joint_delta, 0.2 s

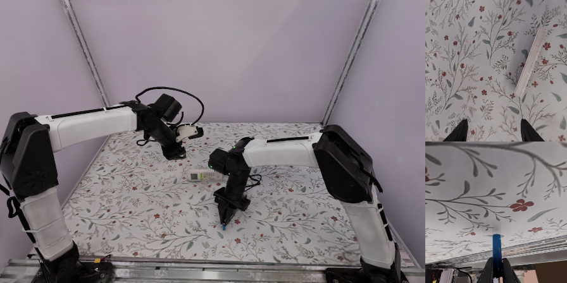R joints 55 124 92 -61 -31 88, 152 -24 47, -45 25 -86, -54 -84 3, 9. L joints -35 105 87 -44 1 36, 367 135 153, 38 -28 -88, -90 -34 -28, 56. Camera -175 -5 653, 76 3 -65, 3 -100 -2

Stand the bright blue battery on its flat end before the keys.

R502510520530475538491 L500500500500500500501
